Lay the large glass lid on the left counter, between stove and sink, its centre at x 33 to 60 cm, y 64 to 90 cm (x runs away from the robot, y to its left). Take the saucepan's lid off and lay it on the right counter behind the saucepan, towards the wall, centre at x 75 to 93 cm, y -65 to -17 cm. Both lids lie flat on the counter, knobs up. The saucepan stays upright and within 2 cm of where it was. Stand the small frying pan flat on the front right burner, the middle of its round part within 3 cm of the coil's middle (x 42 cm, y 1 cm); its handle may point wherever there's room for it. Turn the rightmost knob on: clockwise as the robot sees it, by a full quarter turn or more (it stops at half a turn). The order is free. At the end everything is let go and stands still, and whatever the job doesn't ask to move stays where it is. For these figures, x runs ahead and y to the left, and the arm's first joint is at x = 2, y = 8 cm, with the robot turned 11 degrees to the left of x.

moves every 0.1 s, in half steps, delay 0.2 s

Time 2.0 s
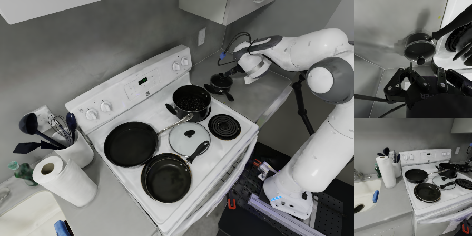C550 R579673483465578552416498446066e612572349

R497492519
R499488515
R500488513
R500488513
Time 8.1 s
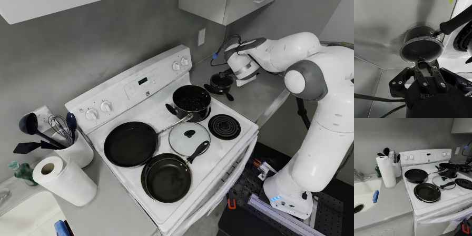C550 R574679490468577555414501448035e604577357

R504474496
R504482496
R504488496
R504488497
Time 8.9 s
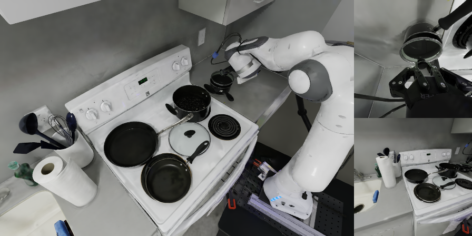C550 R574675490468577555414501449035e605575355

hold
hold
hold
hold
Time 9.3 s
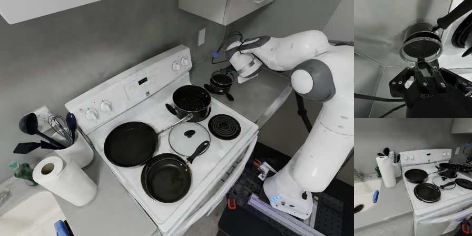C550 R574674489467577555414500448035e606575354

hold
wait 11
R492498512
R486496520500498500490
R467492544
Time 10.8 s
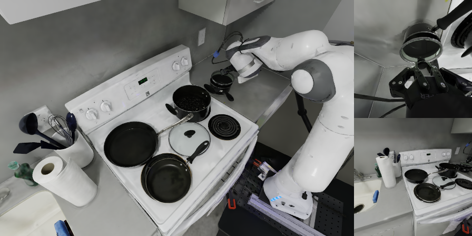C550 R574674489467577555414500448035e606575354

R451490567500496500490
R427494602500496500490
R411500630501496498490
R406512645
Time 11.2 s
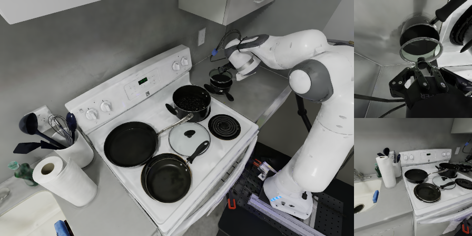C550 R567670494464576553416498446035e603577357

R405524651
R419544632
R432556614
R449574589
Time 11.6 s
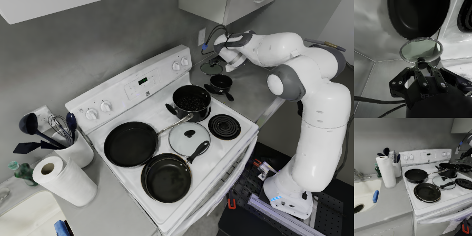C550 R554669510464577553417499444035e594587367

R461584570
R469602554
R474616543
R482608536
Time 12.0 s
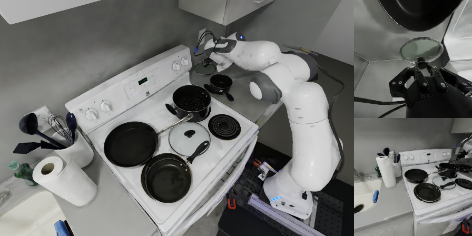C550 R547680519465578552417501444035e588598376

R487594531504502504490
R493570528507500504490
R495548524507500504490
R496526521507500504490
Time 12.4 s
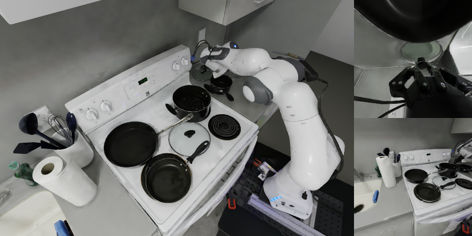C550 R545695521466579551417500445035e586606381

R498514517506500505490
R499510515504500504490
R500512513504500504490
R500512513504500504490
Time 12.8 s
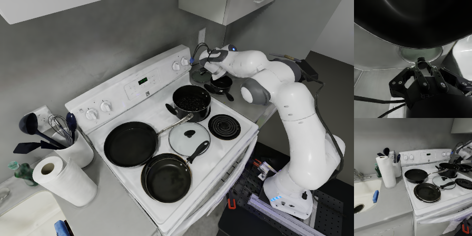C550 R545696522466579552417500445035e586608383

R498514513504500504490
R501514512
R500512509
R499508506
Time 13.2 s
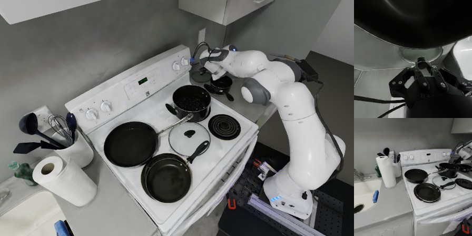C550 R545697523464577552417499445035e586608383

R499506502
R498506499
R499506497
R502506496
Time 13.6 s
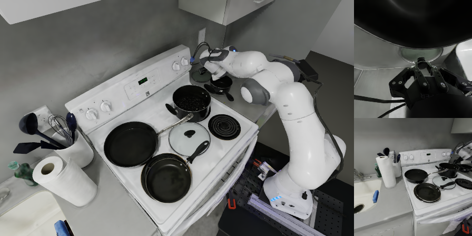C550 R545697524464576553417499445035e586609384

R502506496
R502506496
R502506496
R502506496
R502506496
R502506496
R502506496
R502506496
R502506496
R502506496
R502506496499498497523
R502506496499498497523
R502506496499498497523
R501502498500500500515
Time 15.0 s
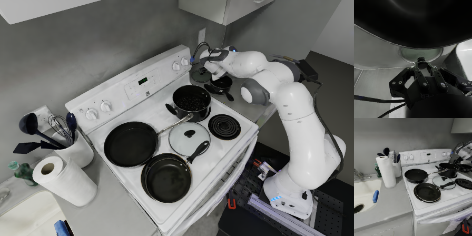C550 R545697524464577553417499445038e586610384

R498490499
R496480503
R496478503
R496480500
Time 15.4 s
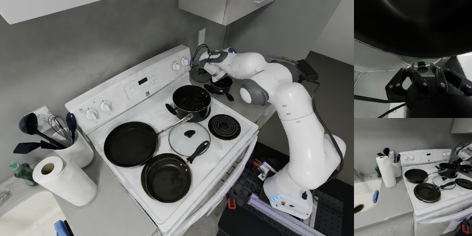C550 R545700524465577553417500444058e586611385

R498484499
R499490497
R500496496
R500502496
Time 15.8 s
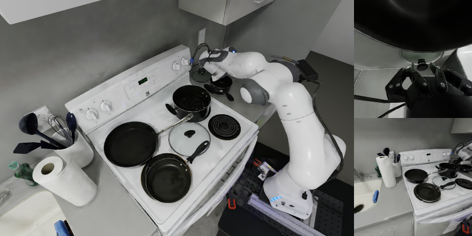C550 R545698524464576554417500444058e586610384

R505496489
R511488483
R513472469498500499500
R512460457496498498500
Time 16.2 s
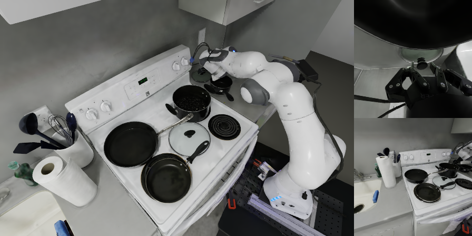C550 R545697524464576554417500445058e587609384

R507448432496494494500
R499442412495490491500
R491434379494486486476
R488426353493484483476
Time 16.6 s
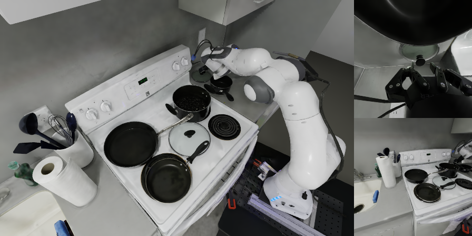C550 R545692520463576553417499444058e588603380

R482424333492484480478
R480424320489486481495
R478432315489488481500
R479438313489490481500
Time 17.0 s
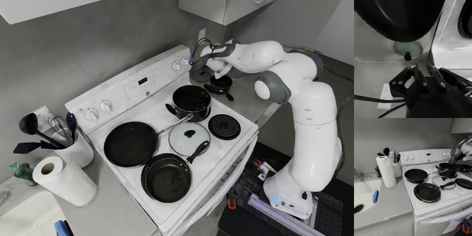C550 R539679500464580548424505436033e591588365

R478448319491490482500
R475454325493490483500
R475462338494492486500
R476466350495494488500
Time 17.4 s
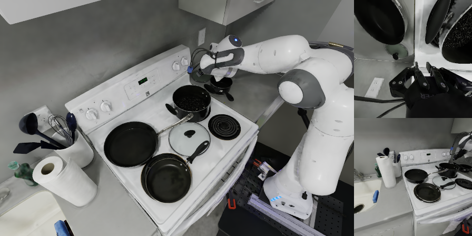C550 R534670477469585543429510431033e597577351

R474470351495494487500
R470470349495494487500
R466472343496494485500
R460472337498494486500
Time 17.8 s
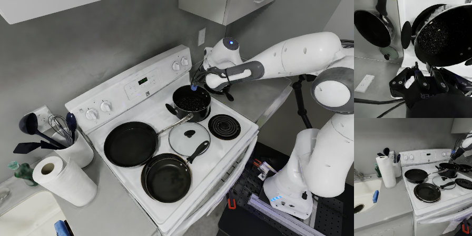C550 R526665451475588540434515426033e611570340

R457474336499496484500
R457478338502498483500
R457484343504498482500
R457490349507500481500
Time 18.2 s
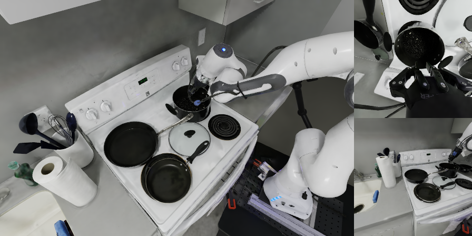C550 R518663425480591537440518422033e621567335

R457494353508502479500
R455496357510504480500
R451498360512504481500
R447496364514504480500
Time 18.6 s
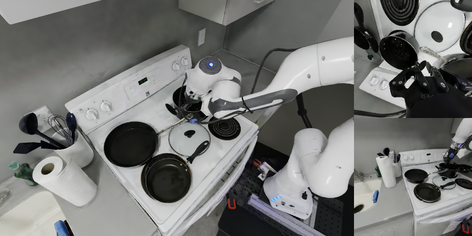C550 R509663397487592537445524420033e623567331

R442498369516506481500
R433502373517508479500
R425512376519508480500
R418520377520508478500
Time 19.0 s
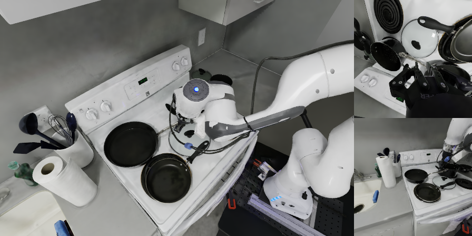C550 R504663371495592539449532420033e619567327

R413530374520510478500
R409534372520510478500
R408538370520512478500
R407542367522512478500
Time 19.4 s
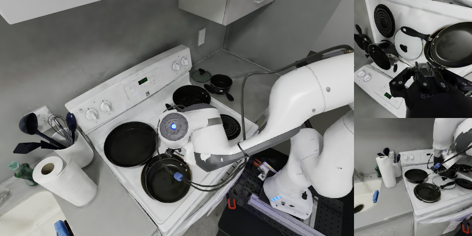C550 R496667347505589545454542422033e606569323

R409550368522514478500
R409558368523514476500
R413566379525514477500
R417570388524516478500
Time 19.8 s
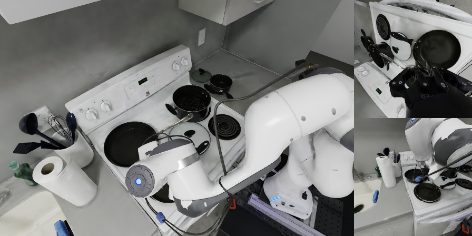C550 R487672324517584552460554426033e587577316

R425574405525516481500
R432574417524516483500
R443572438522514487500
R452568456523514489500
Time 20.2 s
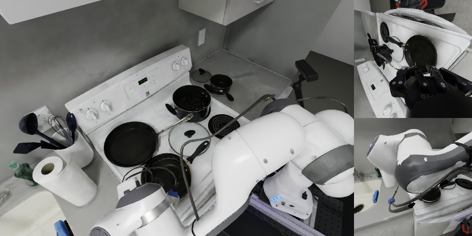C550 R480682306529576558466565432033e568593306

R464556482521512495500
R472544502518510500500
R478524513514510503500
R481506520515508505500
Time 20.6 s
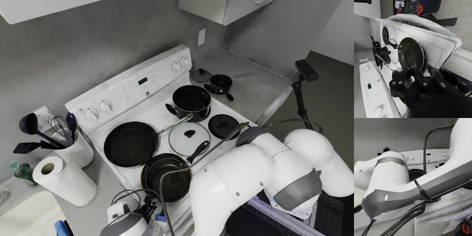C550 R477692298536571561470570435033e558607300

R484496519514508507500
R485496517513506506500
R485500517513506506500
R487502518513506506500
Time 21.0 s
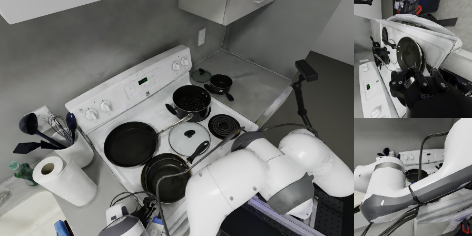C550 R477693298537571560470571436033e557611299

R488504516513504506500
R490504511511502505500
R494504504507500504500
hold
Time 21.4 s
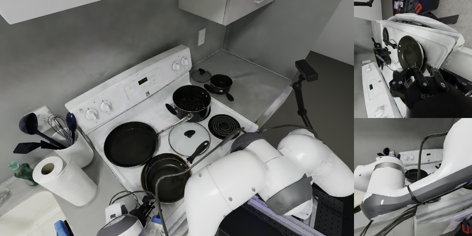C550 R475693301537569562467572440033e556612299

hold
R499496502
R501496503
R501498503
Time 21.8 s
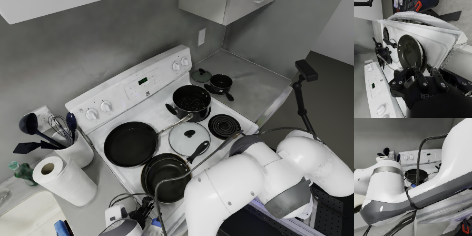C550 R475693300536568564466573441033e556613298

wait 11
R503506499
R502512496497500496500
R510530512
R516546526
R519550529
R517544529
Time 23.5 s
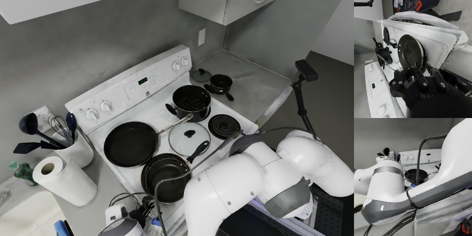C550 R475694301537567564467574441033e556613298

R513524515
R507508504
R504500496497500505500
R502500492497500505500
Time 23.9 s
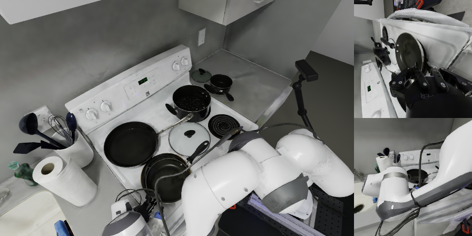C550 R478701306538567564469575441033e556612300

R500502491497500505500
R501504494
R503504495
R502504496
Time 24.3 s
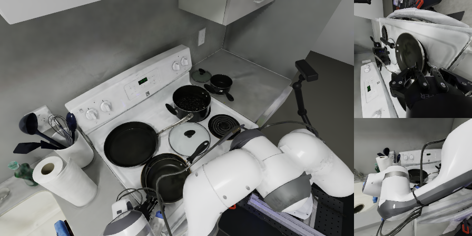C550 R478700306537568564468573440033e556611301

hold
hold
hold
hold
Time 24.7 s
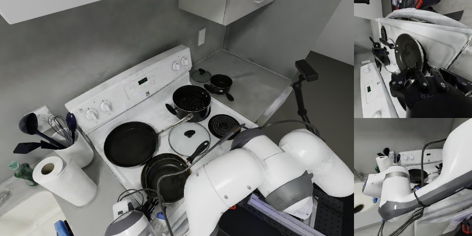C550 R478701305536568564467573440033e557610301

R498500499500502500466
R498500499500502500466
R498500499500502500470
R498500499500502500486
R497502496
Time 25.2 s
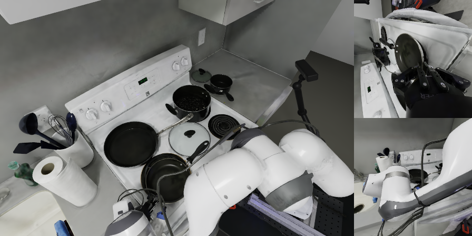C550 R478700306537568564467573441004e557610301

R497504496
R497504496
R497504496
R497504496
R497504496
R497504496
R499498497
R499490497
R501474498
R501456498
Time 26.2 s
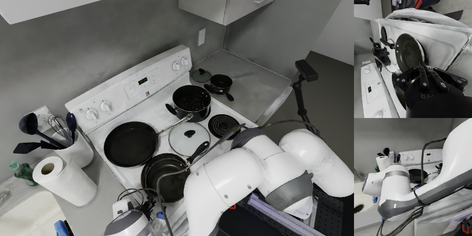C550 R478700306537568563466573441004e557610301

R502454501
R504454500
R509460504
R511466505503496495497
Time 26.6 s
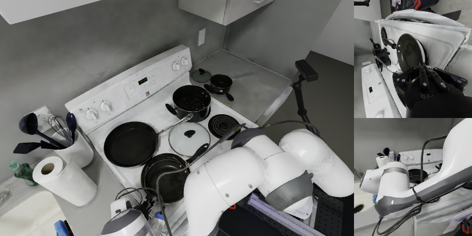C550 R476697305537569562464572441003e557610301

R513472506503496495497
R513472506503496495497
R512474508503494495497
R512474508503494495497
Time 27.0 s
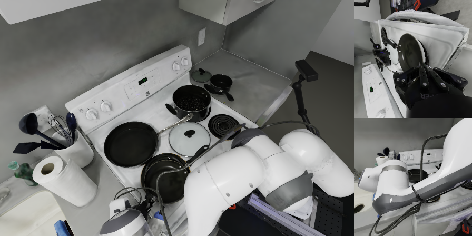C550 R476696305537570562464572441003e557610301

R512474508503494495497
R510478507502496496497
R510484507
R509488509
R507492508
